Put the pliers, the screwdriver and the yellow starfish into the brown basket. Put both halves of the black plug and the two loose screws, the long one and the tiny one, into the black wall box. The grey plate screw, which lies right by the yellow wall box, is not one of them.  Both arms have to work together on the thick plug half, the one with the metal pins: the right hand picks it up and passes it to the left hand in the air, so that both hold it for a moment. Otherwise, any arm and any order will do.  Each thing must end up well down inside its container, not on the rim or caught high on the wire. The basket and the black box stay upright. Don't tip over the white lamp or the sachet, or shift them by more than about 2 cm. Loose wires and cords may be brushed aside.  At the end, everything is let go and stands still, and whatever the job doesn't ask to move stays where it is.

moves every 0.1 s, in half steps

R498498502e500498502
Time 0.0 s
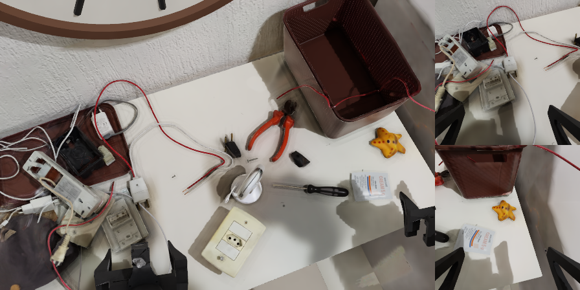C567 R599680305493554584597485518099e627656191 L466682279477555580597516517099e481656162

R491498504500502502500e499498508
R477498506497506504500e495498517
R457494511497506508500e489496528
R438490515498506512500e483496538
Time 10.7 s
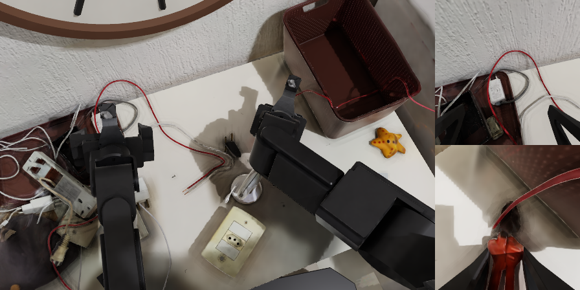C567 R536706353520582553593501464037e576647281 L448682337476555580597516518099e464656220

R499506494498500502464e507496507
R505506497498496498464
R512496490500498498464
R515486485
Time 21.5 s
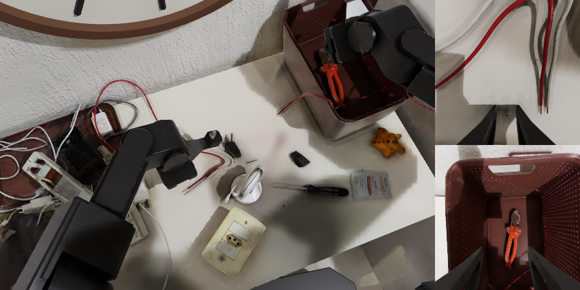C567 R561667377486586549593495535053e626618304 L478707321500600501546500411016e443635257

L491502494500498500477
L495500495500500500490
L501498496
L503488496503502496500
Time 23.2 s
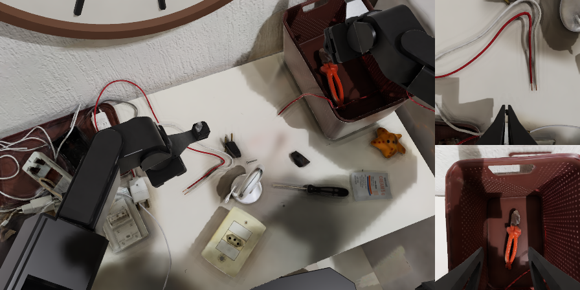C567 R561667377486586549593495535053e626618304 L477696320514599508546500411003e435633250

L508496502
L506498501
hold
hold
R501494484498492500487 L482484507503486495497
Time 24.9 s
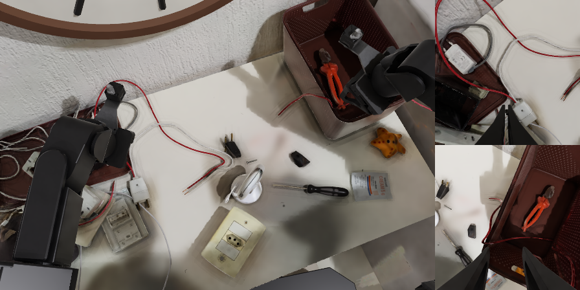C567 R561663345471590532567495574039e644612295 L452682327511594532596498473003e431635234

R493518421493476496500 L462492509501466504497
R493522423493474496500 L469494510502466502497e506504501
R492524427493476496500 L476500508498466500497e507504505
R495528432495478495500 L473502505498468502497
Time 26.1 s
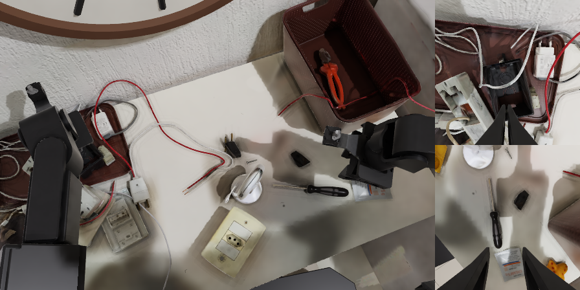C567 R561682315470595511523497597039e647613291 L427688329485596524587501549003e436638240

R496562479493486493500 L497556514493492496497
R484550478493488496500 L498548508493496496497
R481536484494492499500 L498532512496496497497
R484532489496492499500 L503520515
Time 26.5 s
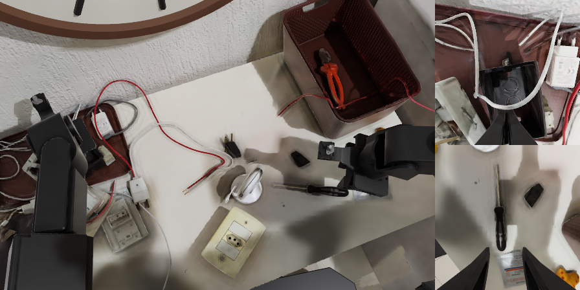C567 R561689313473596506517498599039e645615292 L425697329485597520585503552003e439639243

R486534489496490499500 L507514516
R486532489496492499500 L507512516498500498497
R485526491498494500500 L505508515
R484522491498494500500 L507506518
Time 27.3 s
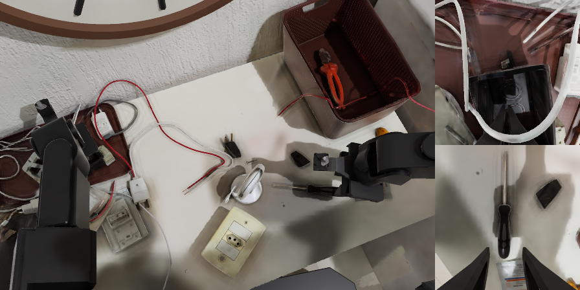C567 R561696312475597503510499599039e642617293 L425703329486597518585502553003e440639245

R483510493 L507494516
R483506493 L509494516
R481506492 L509494516
R483506493 L509494516
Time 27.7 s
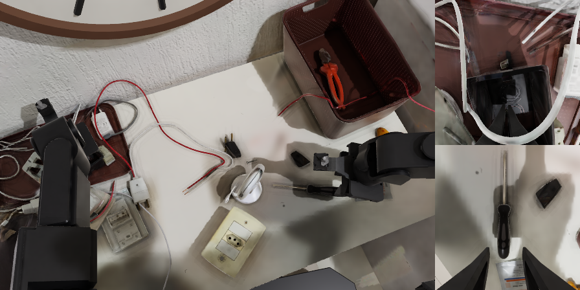C567 R561696312475597503510499599039e642617293 L425703330487597518585502553003e440639246

R481506492 L506494513
R487504495 L503496507
R494502499
hold
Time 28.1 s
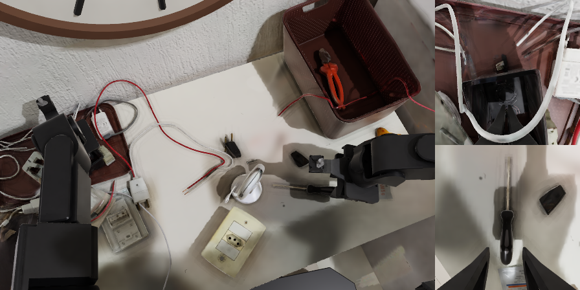C567 R559697311474597502509500600039e641618293 L426702331487597519585501552003e440639247

hold
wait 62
R494516501500496500500 L500500500500500500514
R490532500500494500500 L500500500500500500510
R489538502 L500500500500500500507
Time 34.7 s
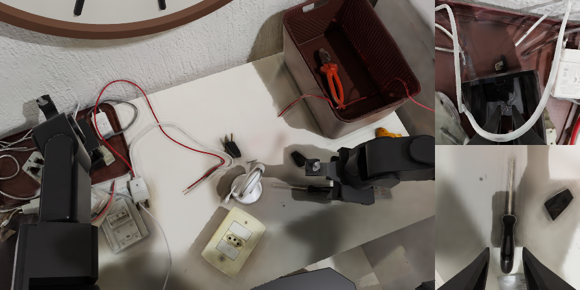C567 R558701311473596501507500600039e639619294 L426702331487597519585501552013e440639247

R494534501
R502528502 L500478500502500502500
R504526499 L500456500504500503500
R503518495 L498432502507502504500
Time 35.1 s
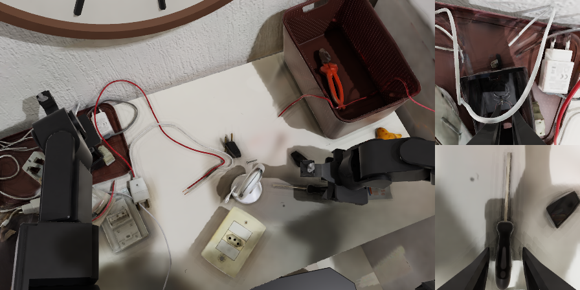C567 R557705312474596502507500600039e636621294 L428697332489597520585499553013e440639247

R502514492 L492424498509502508500
R501508494 L478440489506502509500
R501508494 L477474481501502506500
R499510494 L482500478497500505500
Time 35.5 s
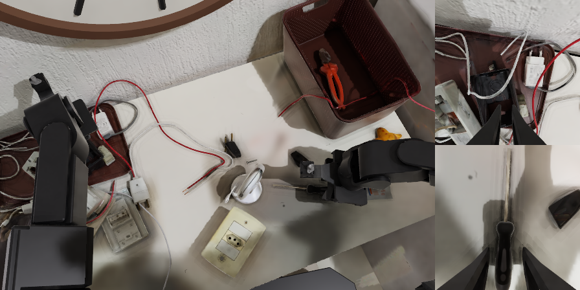C567 R557706312474596502507500600039e636622294 L429687334487596525586498551013e438638245

R499510494500498500461 L482508476497498505500
R500510492500498500461 L482508478497498505500
R502508492498498500476 L484508478e484492487
R504508493498500500483 L483506480e484490489
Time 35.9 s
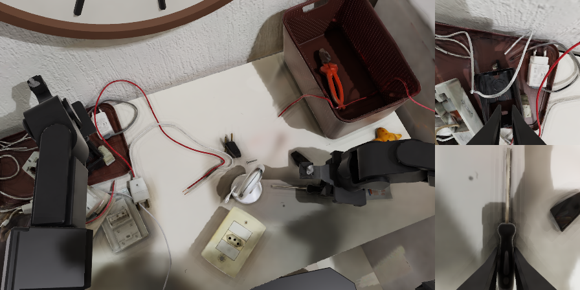C567 R557707312473596502506500600018e635622294 L427687333485596524585500553013e438638245

R505496495498500498483 L487504483
R507486493498500498483 L500504492
R505468495 L503502496
R507458497
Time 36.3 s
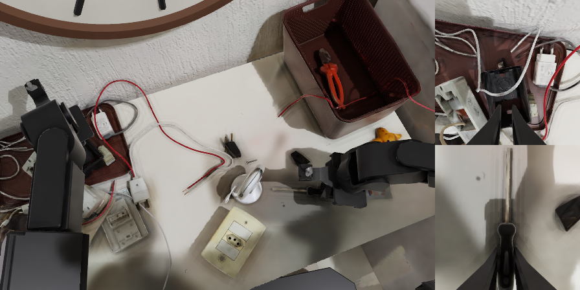C567 R556705310474597500505502600018e635622294 L426688332485596523585501552013e436637244

R506462501
R516466513
R517466516 Le487488502
R514466513 Le487488504
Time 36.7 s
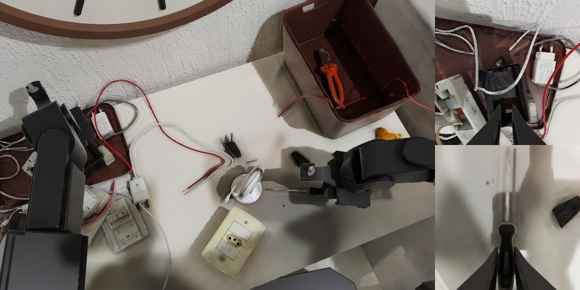C567 R556701309474597499504502600018e637620294 L427688331486596523585500553013e436636243

R512470511 L493494503
R512472511 L499494506
R514470511 L501496504
R514470513 L501498504
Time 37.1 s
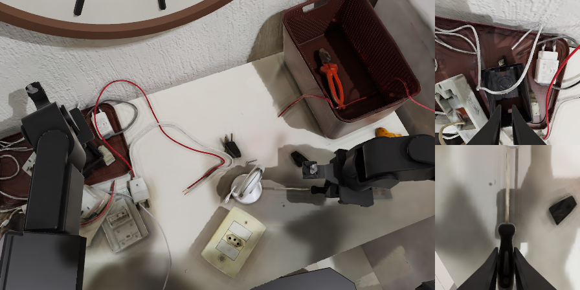C567 R557698309474597499504502600018e638619294 L426689331485596522585501552013e435636243

R514476513 L501498504
R512482511 L502498502
R513486509 L502498502e491490504
R512486511 L500496502e491490504
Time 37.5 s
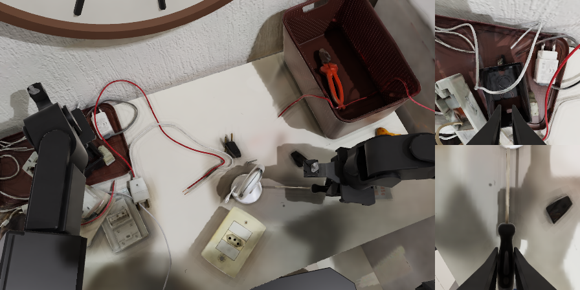C567 R557697309474596500504502600018e639618294 L427689330485596522585501553013e435636243

R512488511 L495492503
R512488511 L493492505
R510490510 L497496504
R503494505
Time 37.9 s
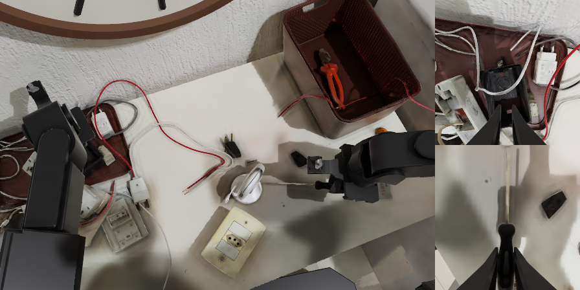C567 R558695310474597501505501600018e640617294 L427688331485596523585501552013e434635244

hold
hold
hold
hold
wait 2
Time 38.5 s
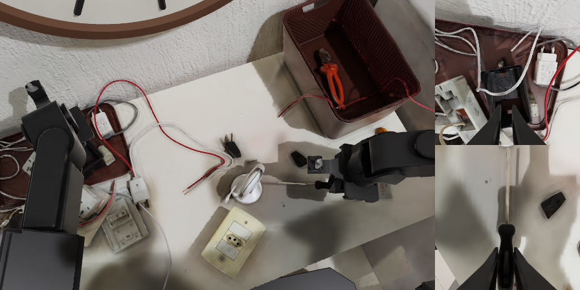C567 R558695310474596501505501600018e641617294 L426688331484596523585501552013e434635244

R502474511501506506490 L528498501498516500534
R502448521500514512490 L555496503496534499534
R508432534501518515490 L569494503496540497521
R505432536503518515490 L567494501498538498500
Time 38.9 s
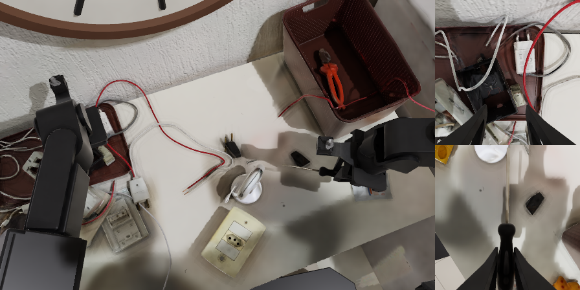C567 R559686315467594503516503599018e645613293 L436687332490597524594501533046e433634244

R502454523502510511490 L543498498498524500500
R500454522502510511490 L544502494496524499500
R500446533502518513490 L556504495496532499500
R502454529502512511490 L547500499498524500500e490488508
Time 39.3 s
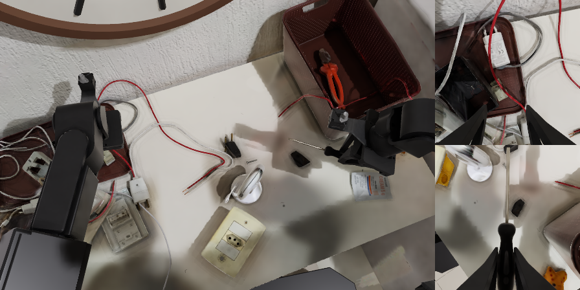C567 R559676321460591507526504596018e649609292 L445688332496597523599501515046e433633245

R504456533502514509490 L549498499498524500500e491484513
R502454539500520510490 L551494502497534504500
R500462533504512509490 L544494505500524500500
R506466542505514507490 L550498504498526500500
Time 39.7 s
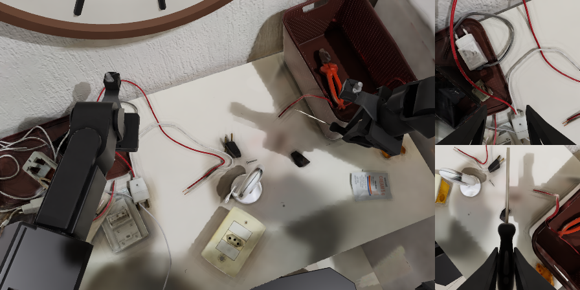C567 R559668327455588513536505593018e651607292 L453688332498597522600502496046e431631247

R505466548500520508490 L565500503496534499500
R504472540503514507490 L553498502498524500500
R506480550503516505490 L556498505498524498500
R511486559499524504490 L573502502496534497500e506488532
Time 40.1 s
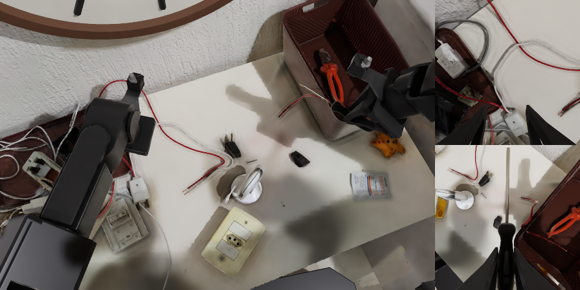C567 R560662335452586518547507588018e651606292 L461688332502598520597503477046e431630250

R508488553500518502490 L562500504498524498500e504486531
R499494555499518504490 L558500505498526500500
R500504563497524504490 L571502502496534499500
R492504551497516504490 L558504503498524500500
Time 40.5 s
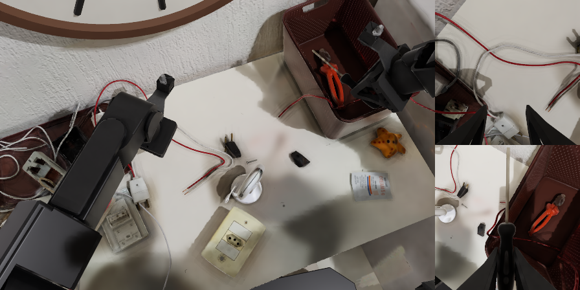C567 R564660346455585525559507581018e651605293 L469688332505598518592503460046e431627254

R486510552497516504490 L568504507498526498500
R490522563496522501490 L575508503496534499500
R488520549496516501490 L560506506498524500500
R487530544492514500490 L564506505498524500500e523492539
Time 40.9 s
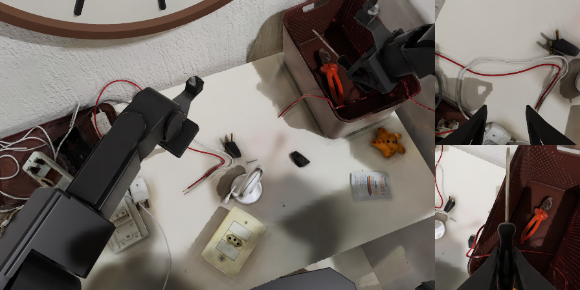C567 R563662356457586529568510572018e645608297 L480688333508599515582502443046e435627260

R492546549490520498490 L567510501496532501500e526488546
R490544543492516498490 L558508503496526501500
R486552528491510496490 L566510507496524499500
R493566527489512494490 L573516500496532501500
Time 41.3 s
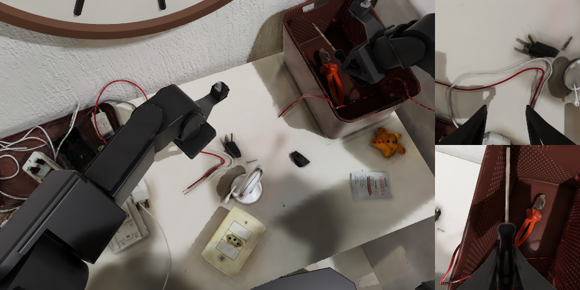C567 R564669364462588529576512564018e639611300 L489690332509599510569501428046e438625267

R489558522489510496490 L562512504498524502500
R487566512487508493490 L566512505498526502500
R489572512487508493490 L566518505497532504500
R488564508489506494490 L560516506497524504500
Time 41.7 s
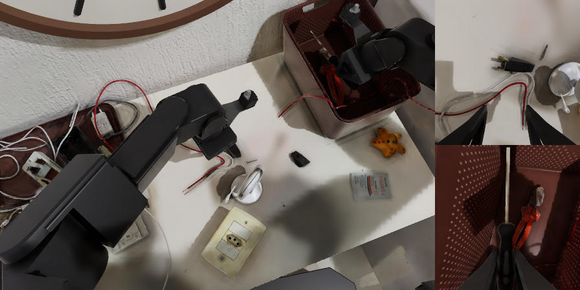C567 R564681368468591525581513557018e632614303 L500693333509599506554500416046e445624273

R487566506489506494490 L564518505497524504500e546490544
R488566508489506494490 L561524502499528504500e548490544
R489564506489506494490 L558522503499526506500
R487554504491504494490 L553520502499520504500
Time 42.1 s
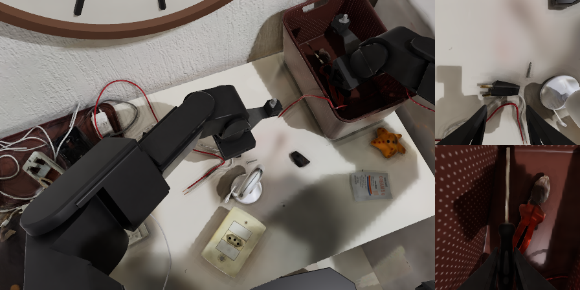C567 R564691369472594520584514553018e626617305 L509696333508600504539500408046e452622280

R489542504493502496490 L544520503499516504500
R489534504494502497490 L534518503499514504500
R487530502494502497490 L534514503500512502500
R484526499 L530510502500510502500
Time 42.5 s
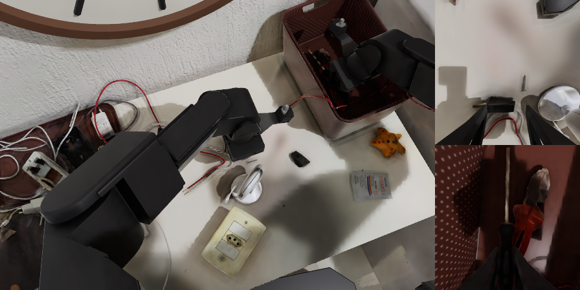C567 R565696371474595518585514550018e621618306 L513700333507600502532500405046e457622283

R482524498496500499490 L528510501500510502500
R482522497 L528508503500510502500
R482522497496500499490 L530508504500508502500
R482522497494500499490 L530508504502508502500
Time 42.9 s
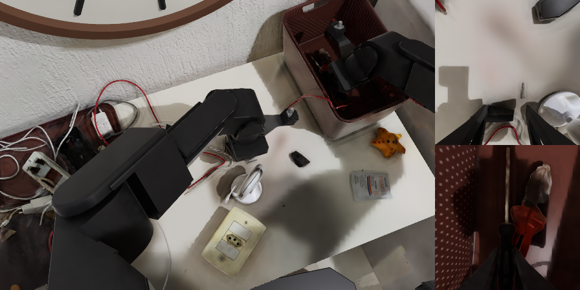C567 R565699371475595517586514549018e619618307 L515701333507600501528499404046e460622285

R480516496 L526504501502508502500
R483514493 L520502500
R485514491 L518498502
R484514489 L518498502
R486514489 L518498502
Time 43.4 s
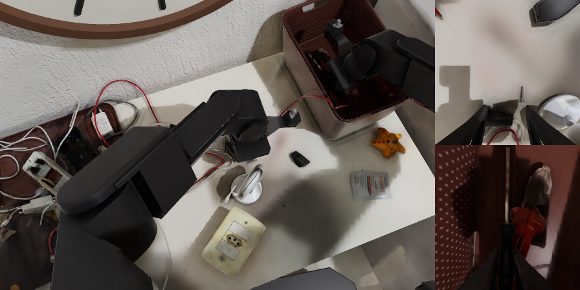C567 R565699372475595516586515549018e618618308 L517702333506600501526500404046e462622286

R484514489 L518498502
R486514489 L516498501
R490512490 L508498500
R494512491
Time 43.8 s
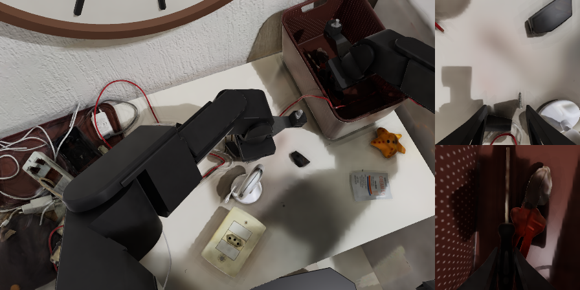C567 R564699372474595516586515549018e617618308 L519702333506600501525500403046e463622286

R494512491
R496512491
R496512489
R496512489
R496512489
R496512489
R496512489
R496512489
R496512489
R496512489498498498518 L496512497499500504500
R496510489498498498518 L495524495497498507500
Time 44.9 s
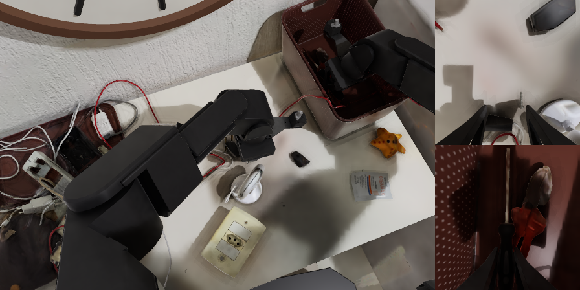C567 R564699372474595516586515549019e617618308 L519702333505600502524501403046e463622286

R496510489498498500515 L499526494497498507500
R506512491 L503522494497498506500
R509492487502498498500 L501518494
R509470483506496501500 L499516496
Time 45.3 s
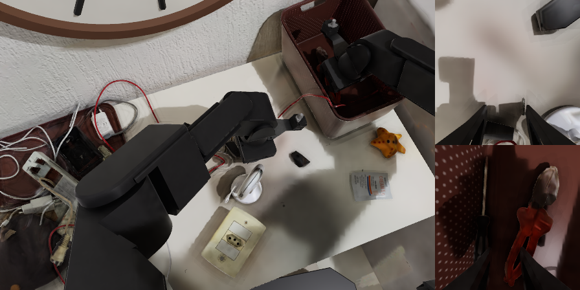C567 R561698371473595516585515550034e617618308 L519706334501600501525501403046e467622287

R502444478511488506500 L499512496
R516422489515490505500 L501510494
R521432498514494503500 L503508494
R511430494515492507500 L503508494
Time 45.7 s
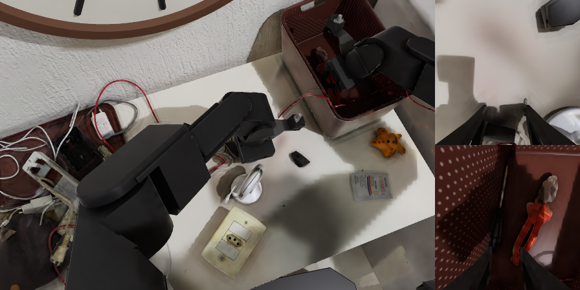C567 R561688368469593521582515556034e626616305 L518706334500600501526501403046e467622287

R506428489515492507500 L503508494
R514426491515492505500 L501508494
R518446500512494502500 L501508494
R515454499509496504500 L501508494
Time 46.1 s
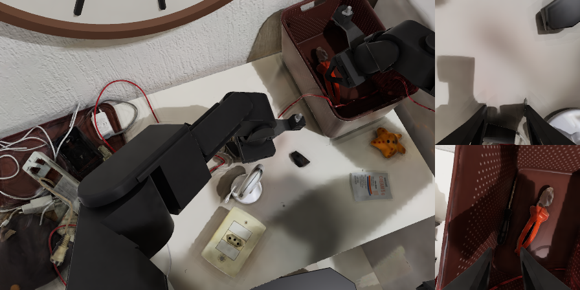C567 R560678366464590525578514561034e633614302 L518707334501600501526501403046e467622287

R515456497507498503500 L499508496
R517456497508498502500 L497508495
R518464500508498502500 L497506495
R516468499508498502500 L495506493
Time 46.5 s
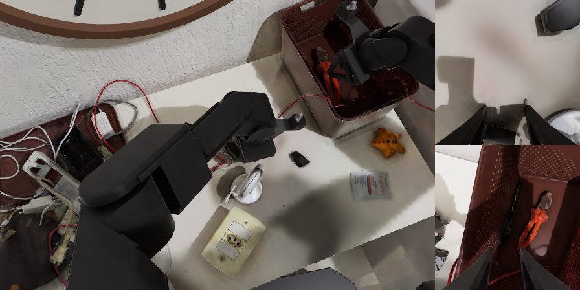C567 R560672365462588527577514563034e635613302 L519707334501600501526501403046e468622288

R518470500506500501500 L495506493
R518472500506498501500 L495506493
R518474501 L497506493
R520474500 L497506493
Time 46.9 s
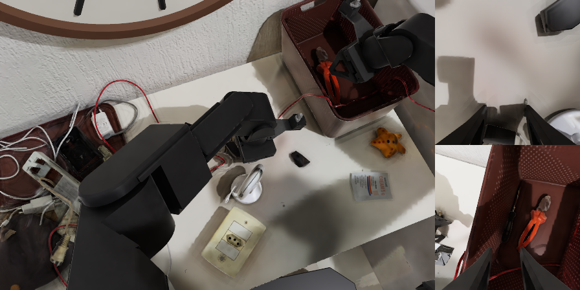C567 R560669364461587528575513564034e637612301 L519707334501600501526501403046e468622288

R518474501506500501500 L495508493
R518480503 L495506493
R520486504 L495506493
R518490503 L495506493
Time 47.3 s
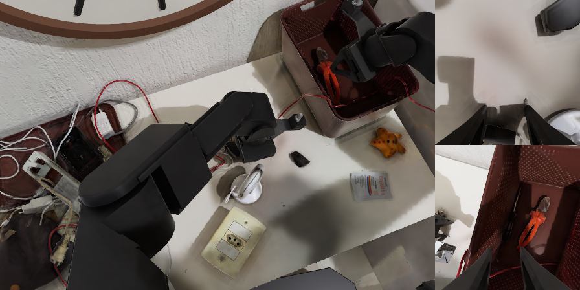C567 R560668364460587529575513565034e638612301 L519707334501600501525501403046e468622288

R518490503 L497506493
R518490503 L497506493
R514492501 L497506493
R506494499 L495506493
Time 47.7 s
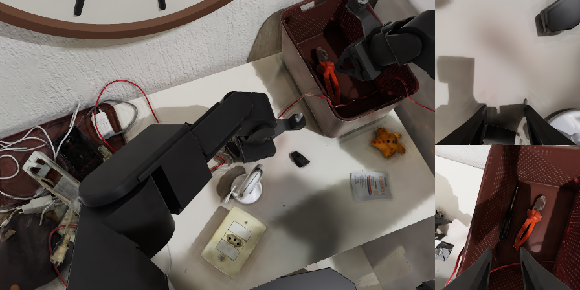C567 R562667364460587530576512564034e639611300 L519707334501600501526501403046e468622288

L495506493
L497506493
L495506493
L495506493
L497506493
L495506493
L497500495
L499494496
L503496494
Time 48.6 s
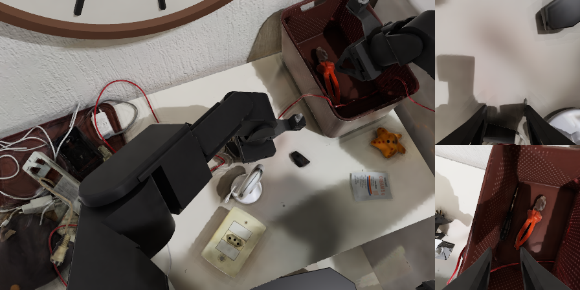C567 R562667364460587530575512564034e639611300 L518707334500600501525501403046e468622288

L507498493
L505500493
L505504493
L505506493
L505506493
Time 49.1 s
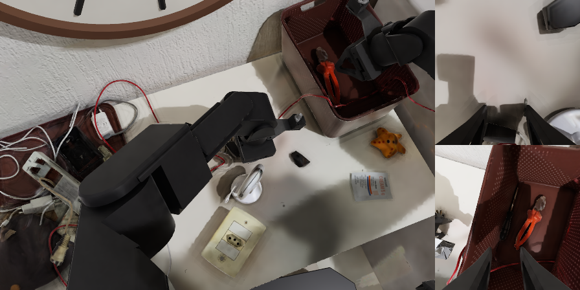C567 R562667364460587530575512564034e639611300 L518707334500600501526501403046e468622288

L508508491
L505510493
L504510493
L500510492
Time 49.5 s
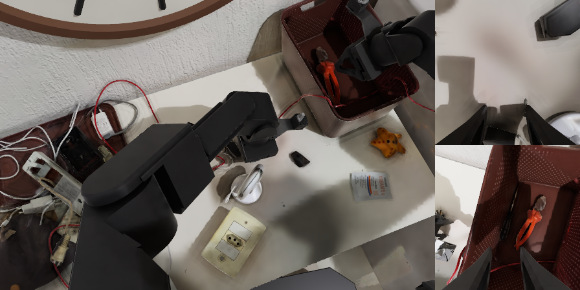C567 R562667364460587530575512565034e639611300 L520707334501600501526501403046e469622288

L496510491
L496510491
L496508491
L496510491
L496510491
L496510491
L496510491
L496510491
L496508491
L496510491
L496510491
L498502491
L498492491
L500488492
L503488494
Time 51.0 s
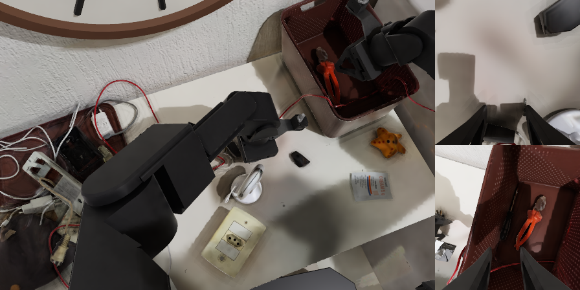C567 R562667364460587530575512565034e639611300 L519706334498600501525501403046e469622288

L509490498499500496506
L511492498499500496506
L504494499
L502494500
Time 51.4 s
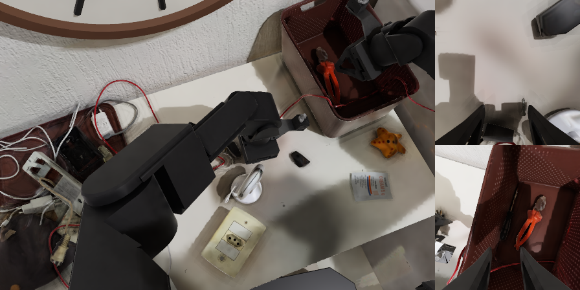C567 R562667364460587530575512565034e639611300 L520706334499600501525501403051e469622288

L502494500
L502494498
L504494499
L504494501
L500494500
L498496500
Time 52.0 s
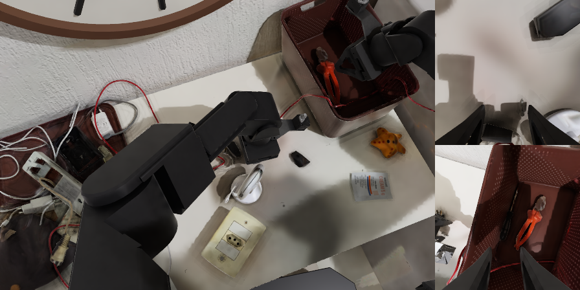C567 R562667364460587530575512565034e639611300 L520706333499600500525500403051e469622288

hold
L502496500
hold
hold
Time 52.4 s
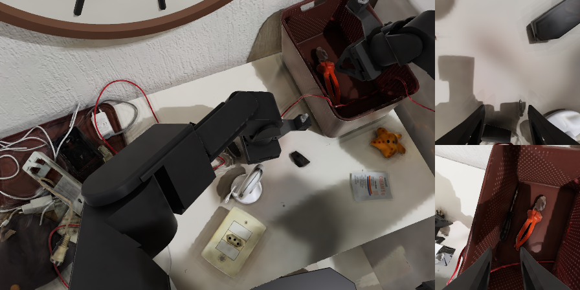C567 R562667364460587530575512565034e639611300 L521705333500600500525500403051e469622288

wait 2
L498504502
L496508501
L496510501
L496512501
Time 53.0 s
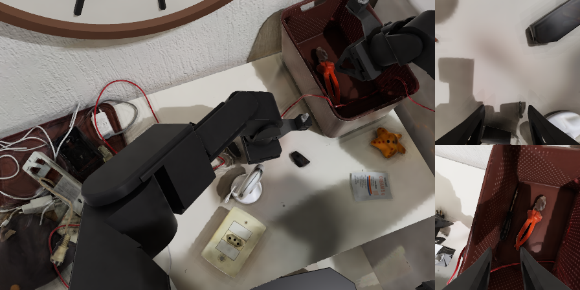C567 R562667364460587530575512565034e639611300 L521705334502600500525500403051e469622288

L492514500
L492514498
L496514497
L498514498
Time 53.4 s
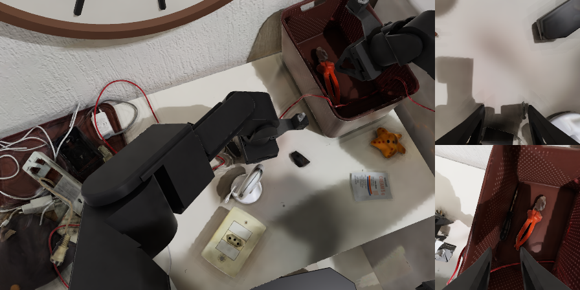C567 R562667364460587530575512565034e639611300 L520707334502600500526500403051e469622288

L500512498
L503510496
L505508495
L505506495
